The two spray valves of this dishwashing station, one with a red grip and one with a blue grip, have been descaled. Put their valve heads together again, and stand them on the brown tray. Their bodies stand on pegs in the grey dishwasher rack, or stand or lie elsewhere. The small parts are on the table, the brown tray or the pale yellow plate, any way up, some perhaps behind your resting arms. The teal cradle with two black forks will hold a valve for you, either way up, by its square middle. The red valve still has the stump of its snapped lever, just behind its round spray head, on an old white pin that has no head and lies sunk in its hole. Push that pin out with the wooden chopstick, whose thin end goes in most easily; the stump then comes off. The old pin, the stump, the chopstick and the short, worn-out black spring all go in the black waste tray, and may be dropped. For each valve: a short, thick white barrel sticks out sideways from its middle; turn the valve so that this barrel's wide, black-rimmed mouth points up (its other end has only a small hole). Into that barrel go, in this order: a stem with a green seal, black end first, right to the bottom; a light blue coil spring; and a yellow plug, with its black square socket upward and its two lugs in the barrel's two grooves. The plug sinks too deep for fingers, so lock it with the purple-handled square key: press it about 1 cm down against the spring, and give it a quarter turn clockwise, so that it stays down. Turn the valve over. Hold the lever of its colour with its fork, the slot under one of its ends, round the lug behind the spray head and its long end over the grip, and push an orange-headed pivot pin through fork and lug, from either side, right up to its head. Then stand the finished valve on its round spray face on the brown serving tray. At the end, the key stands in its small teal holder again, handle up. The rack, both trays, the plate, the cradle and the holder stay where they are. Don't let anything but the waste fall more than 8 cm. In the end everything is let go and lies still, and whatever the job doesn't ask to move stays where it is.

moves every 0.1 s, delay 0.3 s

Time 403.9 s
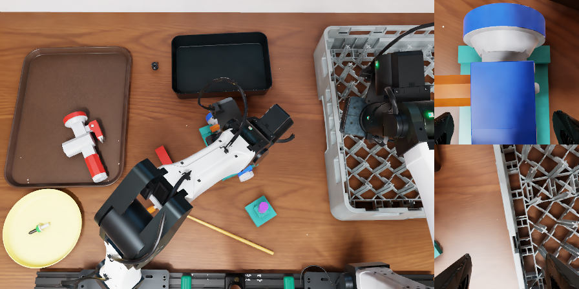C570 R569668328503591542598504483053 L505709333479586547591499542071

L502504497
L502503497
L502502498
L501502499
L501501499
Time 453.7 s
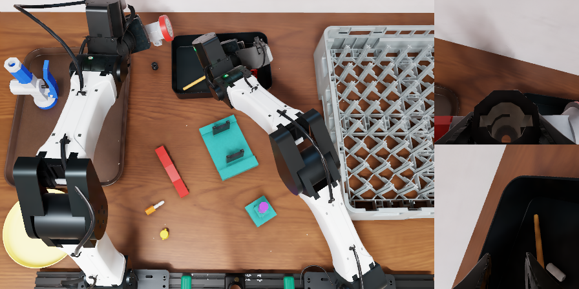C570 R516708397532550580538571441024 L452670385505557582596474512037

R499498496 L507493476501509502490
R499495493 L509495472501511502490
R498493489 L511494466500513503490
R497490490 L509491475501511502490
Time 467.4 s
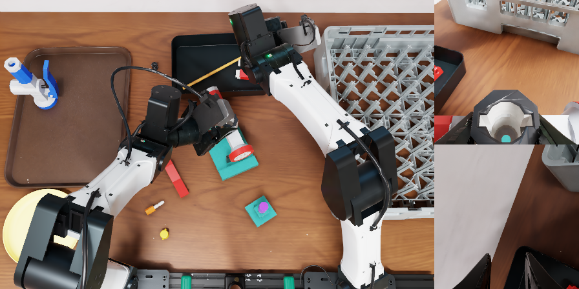C570 R537676387540552576535568436024 L508689334580547537541502409037

L499508496
L499507496
L499506497
L500504498
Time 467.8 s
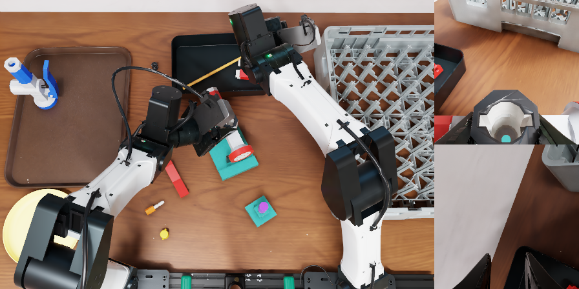C570 R537676387540552576535568436024 L507690334580548537541501409037

L500503499
hold
hold
hold
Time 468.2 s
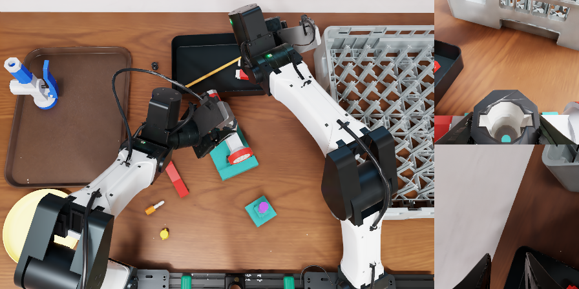C570 R537676387540552576535568436024 L507691333580548537541501409037

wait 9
L500503500
L500506500
L500506500
L500503501
hold
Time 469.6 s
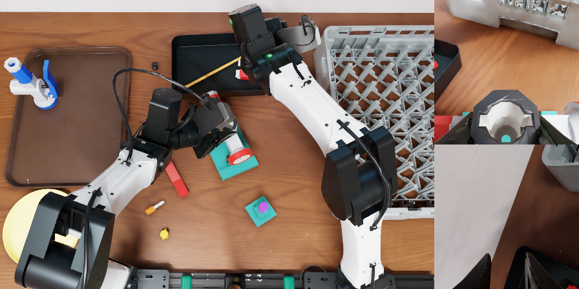C570 R537676387540552576535568436024 L507692333580549536541500409037

L500498502
L501498502
L501498501
L500498501
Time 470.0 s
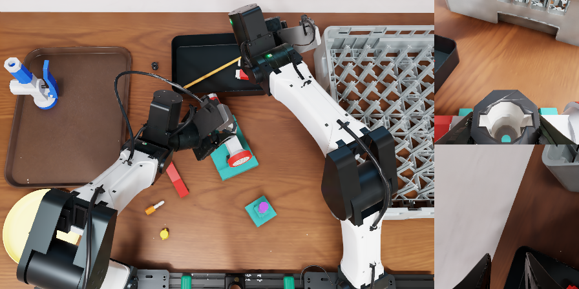C570 R537676387540552576535568436024 L507694332580549535541499409037

hold
hold
L500500501
L500501501
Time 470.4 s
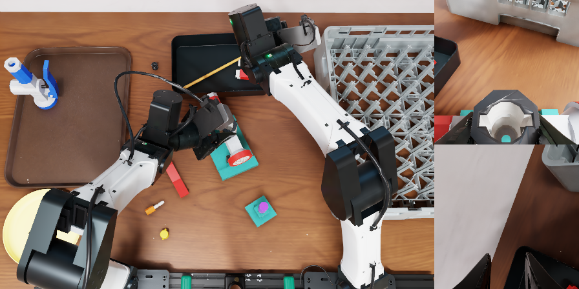C570 R537676387540552576535568436024 L507694333580549536541500409037

L500504501
L500508500
L499511499
L499511499
L499510500
L500509500
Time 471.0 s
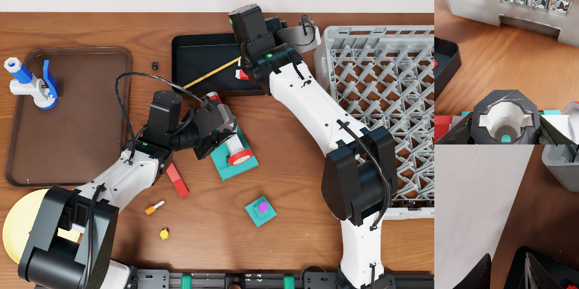C570 R537676387540552576535568436024 L507695333580548536541500409037

L500510500
L500509499
L499510499
L499512500
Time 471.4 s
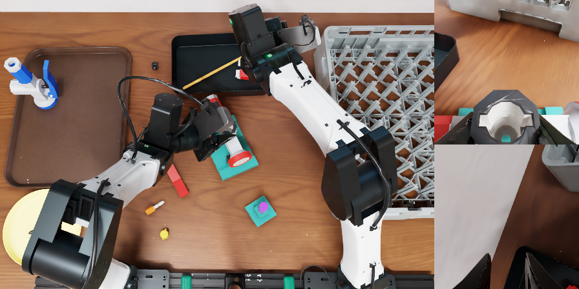C570 R537676387540552576535568436024 L507698333580548536541500409037

L499514500
L500500500500500500490
L500500500
L500497501
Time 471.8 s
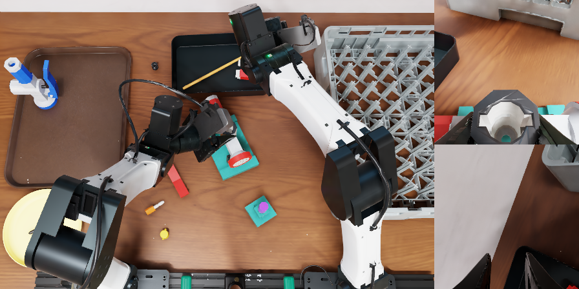C570 R537676387540552576535568436024 L507699333580548536541501409037

L500498501
hold
hold
L500499500500500500530
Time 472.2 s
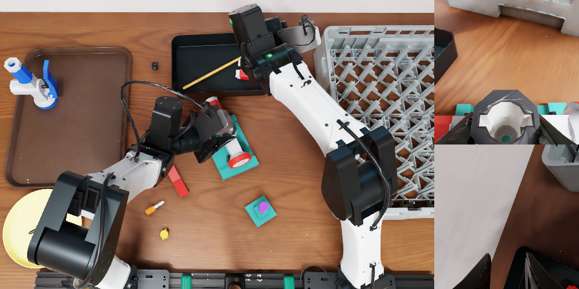C570 R537676387540552576535568436024 L507701333580548536541501409037

L500499500499500500530
L500499500499500500525
hold
hold
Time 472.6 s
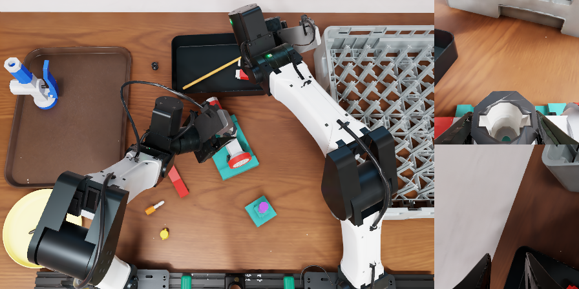C570 R537676387540552576535568436024 L507700333580547536541501409053

hold
hold
L499499502
L499498502
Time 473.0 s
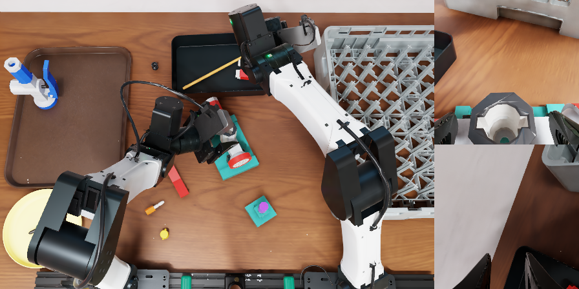C570 R537676387540552576535568436024 L508700333581547535540500408066

L495491500502499500500
L491484499503499500500
L480478494504499500500
L470477490503499500500
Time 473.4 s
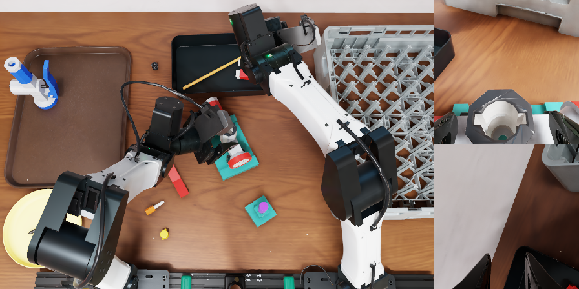C570 R537676387540552576535568436024 L507701332581548535540499408066

L471483488
L473476494500495499500
L472468500497489499500
L471468506495483498468
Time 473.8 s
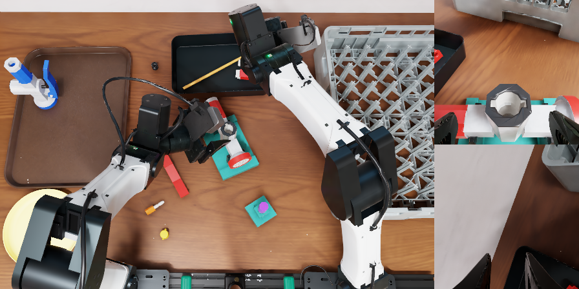C570 R537676387540552576535568436024 L501693331579547538543501410066

L471469513495478497468
L471477515492475496485
L468483514490473496500
L467484514490472495500
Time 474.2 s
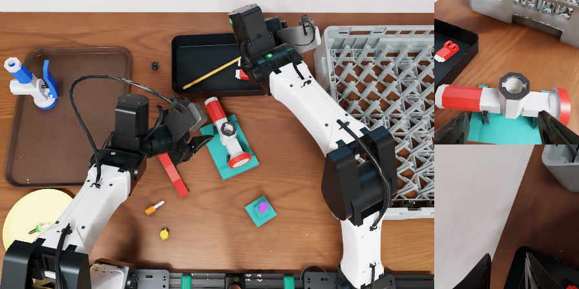C570 R537676387540552576535568436024 L492683330575548546554496416034

L466483514491471495500
L466484512491471494500
L465485511491471494500
L464487510491471493500
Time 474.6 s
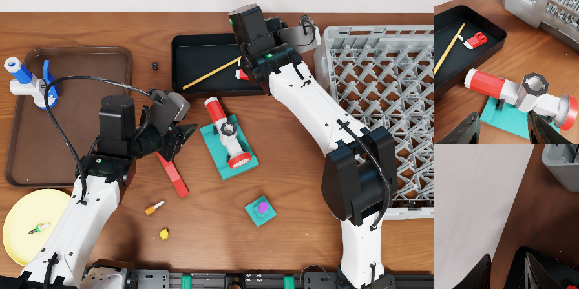C570 R537676387540552576535568436024 L484679331564551557573485433034

L464488509492470493500
L464489508492470493500
L464491506492470493500
L463492506492470492500
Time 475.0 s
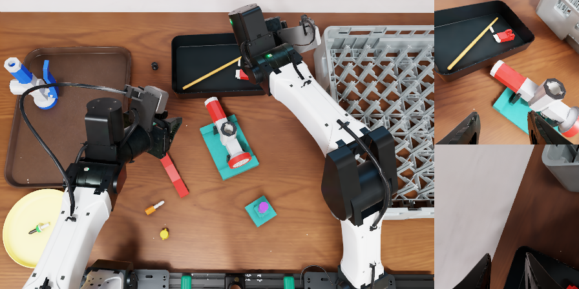C570 R537676387540552576535568436024 L476676332552554566585476453034

L462493505493470492500
L462495504493470492500
L463496502493470493500
L463498501494470493500
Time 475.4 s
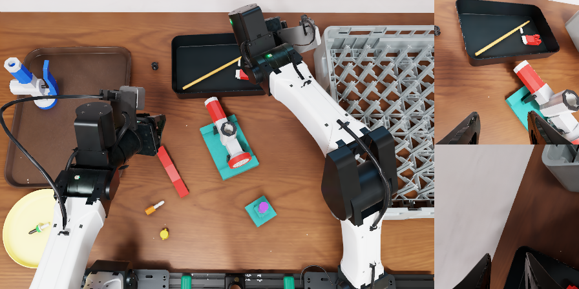C570 R537676387540552576535568436024 L467676331537558572592466480034

L463498500494470493500
L462500499494470493500
L462502498494470493500
L463504498493470494500
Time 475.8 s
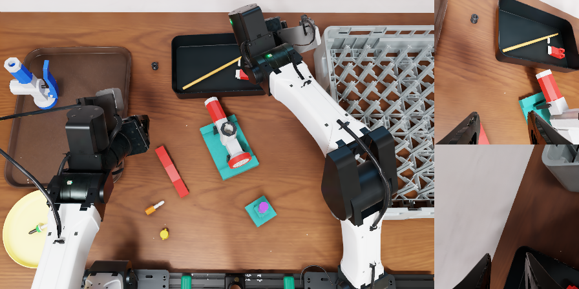C570 R537676387540552576535568436024 L458677330523563574591458508034

L463507497493470495500
L463510496492470495500
L463514494491469496500
L463515493491469496500
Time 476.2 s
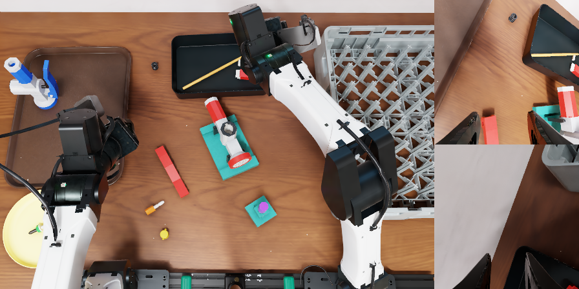C570 R537676387540552576535568435024 L448680327506570571580454538034

L463513492492469497500
L463512490493469498500
L464512489493469499500
L464513487492469500500
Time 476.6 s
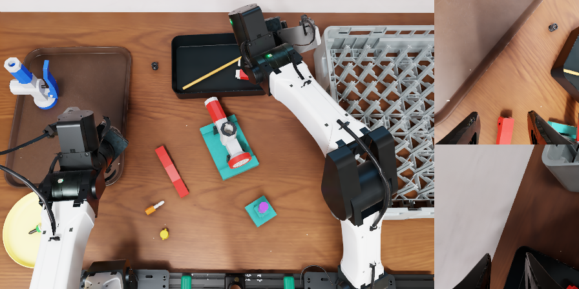C570 R537676387540552576535568435024 L440685324494577563566456561034

L464514485492468501500
L465513484492468502500
L465513483493469503500
L465513482492469504500
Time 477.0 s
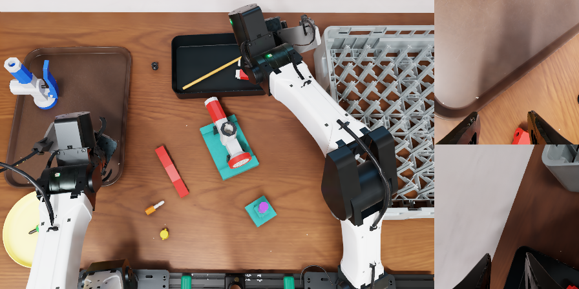C570 R537676387540552576535568435024 L432691319481584551545462581034

L466513479492469505500
L467513478491470506500
L467512477492470508500
L468511476492470509500
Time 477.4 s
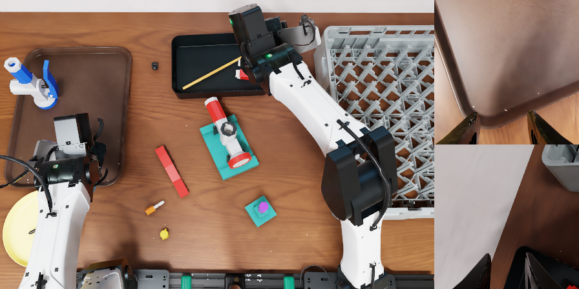C570 R537676387540552576535568435024 L424698312468589531517473595034

L469511474491470510500
L470509473491471511500
L470508473491471513500
L471508471491472514500
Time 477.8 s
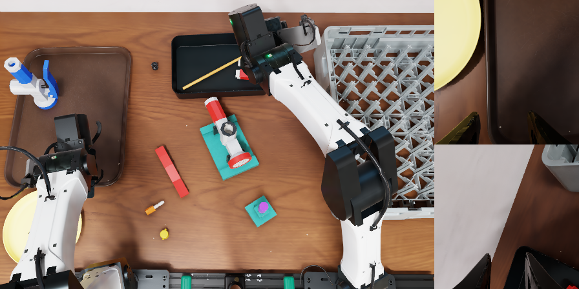C570 R537676387540552576535568435024 L418703305460590514495483598034

L473508469490474515500
L478504477493481513500
L480504479493485512500
L481506478493488511500
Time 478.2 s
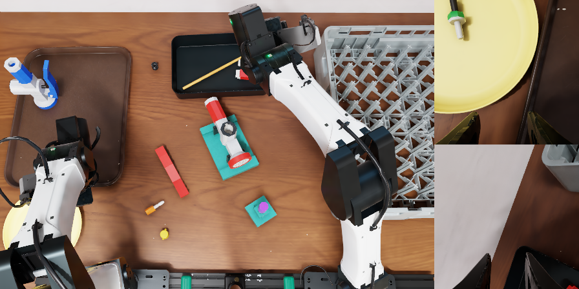C570 R537676387540552576535568435024 L412707296453588491470493595034

L483508476491490510500
L485508477491492509500
L488508478491494507500
L489509481492496506500
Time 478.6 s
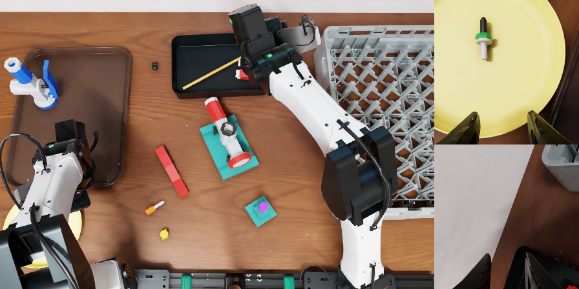C570 R537676387540552576535568435024 L407709291448583479456495590034

L489509484494497505500
L490510484494499504500
L490510484494499503500
L491511484493500503500
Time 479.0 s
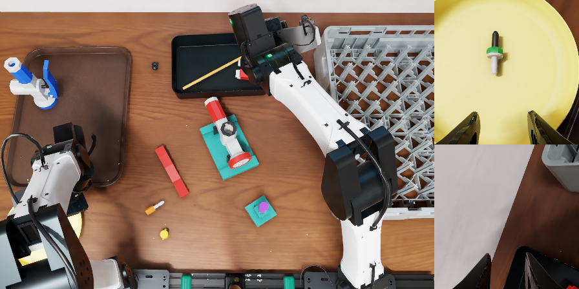C570 R537676387540552576535568435024 L405711288447580473452497588034

L492510485492501503500
L494508486492502502500
L495505487493501502500
L495504487493501503500
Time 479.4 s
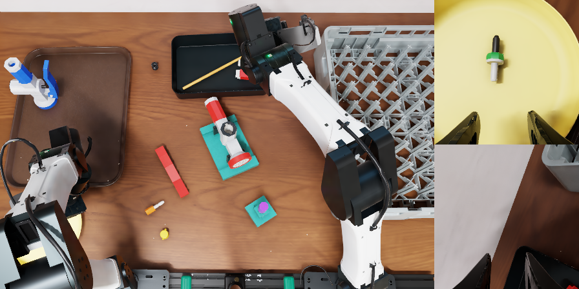C570 R537676387540552576535568435024 L403713287447580473451496587034

L496504488493501503500
L496504488493501503500
L496503490495501502500
L497501494497500502500
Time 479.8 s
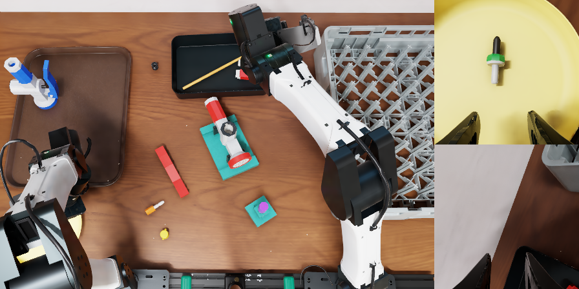C570 R537676387540552576535568435024 L403713286446580473451497587034

L498500497
hold
hold
hold
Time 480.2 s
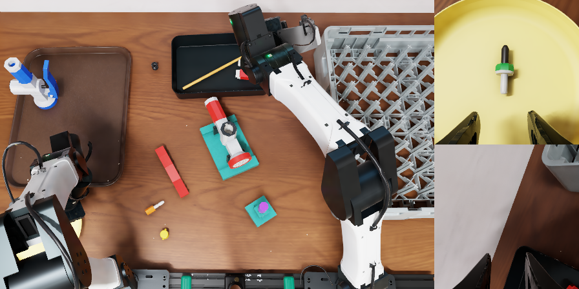C570 R537676387540552576535568435024 L402714284445577469452500588034

hold
L499504499
L497507498500501499500
L496508496
L496508495
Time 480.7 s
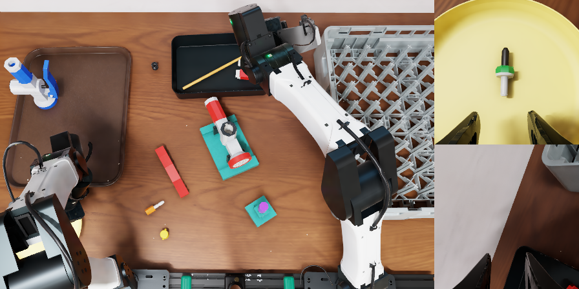C570 R537676387540552576535568435024 L401714284444577469452500588034

L495508496
L495508496499502500500
L495508495
L495507495498503500500
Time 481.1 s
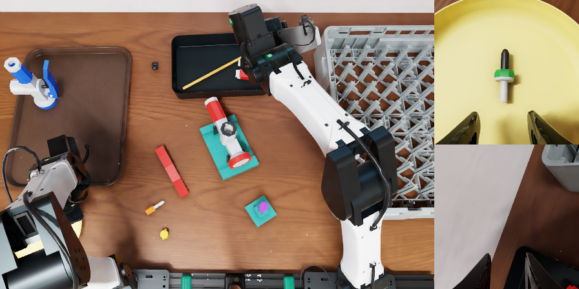C570 R537676387540552576535568435024 L400717282444577470452500588034

L495507495498503500500
L495507496498503500500
L496505496
L496504496
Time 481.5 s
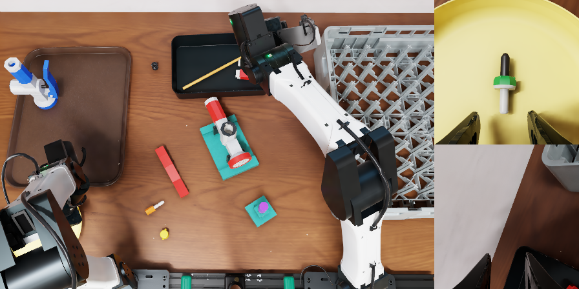C570 R537676387540552576535568435024 L398719281443577471453499588034

L496505497
L497505497
L498503498
hold
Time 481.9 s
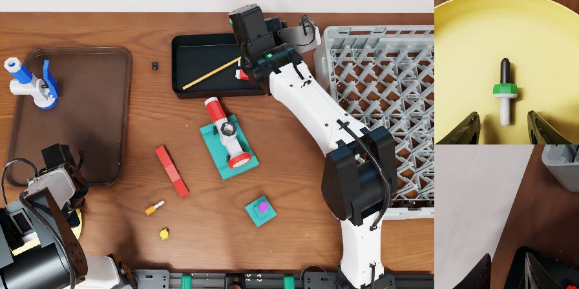C570 R537676387540552576535568435024 L396721280442576471454499589034

hold
hold
hold
L500500500500501500494
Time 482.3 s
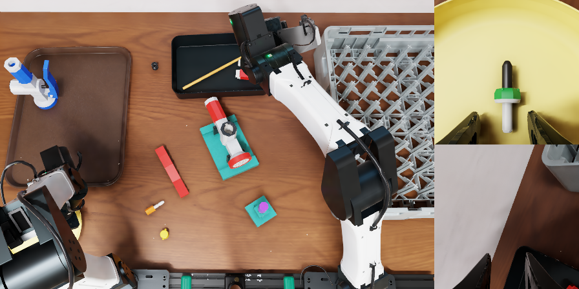C570 R537676387540552576535568435024 L396722280443576470455501589034

L500500500500501500494
L500500500500500500488
L500499500500500500488
L500499501501500500488
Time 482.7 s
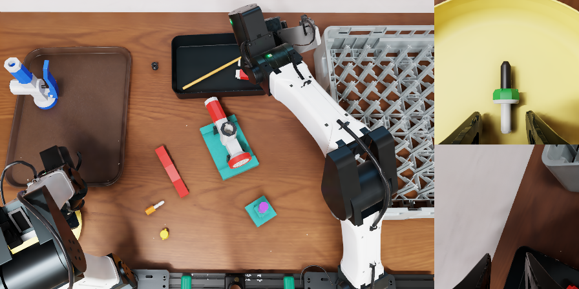C570 R537676387540552576535568435024 L396722280443576471455501590029

L500499501501500500490
L500499500501500500492
L500499500501500500494
L500499500501500500495
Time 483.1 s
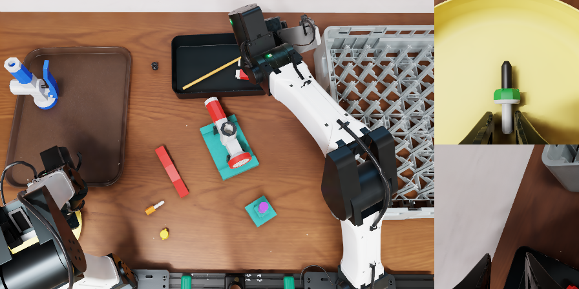C570 R537676387540552576535568435024 L396722280443576471455501590012

L500499501501500500495
L500499501501500500495
L500499501501500500504
hold
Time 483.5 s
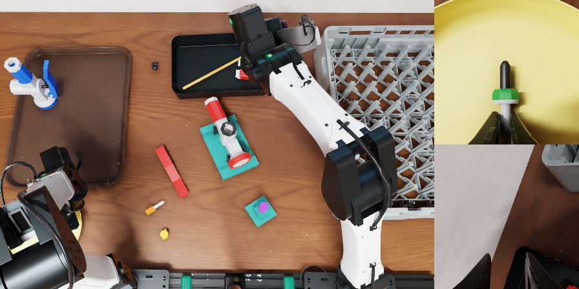C570 R537676387540552576535568435024 L396722279443576470455501590007

hold
hold
hold
L501483508503501500500
L501465515506501500500
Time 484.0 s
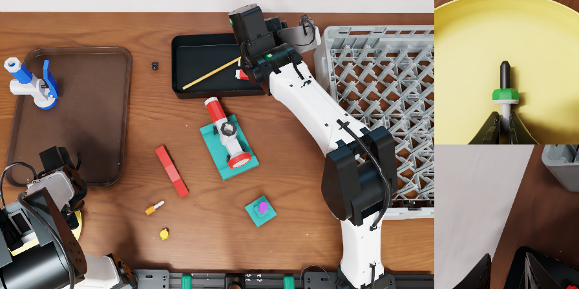C570 R537676387540552576535568435024 L396722280442576471455500590007

L518455525508503493500
L532454537510505487500
L540465538511505484500
L541475535512503483500
L540480531510501483500
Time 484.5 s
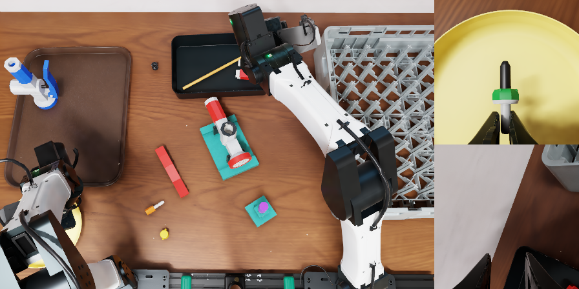C570 R537676387540552576535568435024 L401710281447580473459504591007

L541480530509501483500
L542480531509501483500
L542480529509502482500
L544481528508502482500
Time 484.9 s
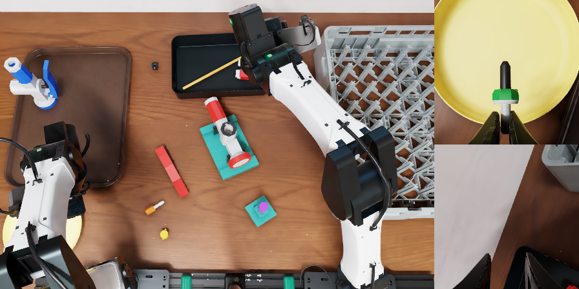C570 R537676387540552576535568435024 L413703288460590480465506594007

L545482527506502481500
L544483526505502481500
L545485525504502481500
L547486525503502480500
